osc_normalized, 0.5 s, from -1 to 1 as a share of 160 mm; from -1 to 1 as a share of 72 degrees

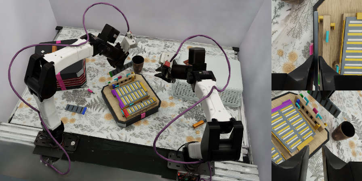R 288 -104 249, 22 93 -30, 92 -9 37, 18. L 372 71 166, 40 -49 -77, -78 -62 -1, 4. Camera -328 -114 988, 56 9 -82, 17 -98 1

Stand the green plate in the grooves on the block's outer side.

[0.000, 0.000, 0.000, 0.000, 0.000, 0.000, 0.59, 0.006, -0.002, -0.143, 0.007, 0.013, 0.003, 1.00]
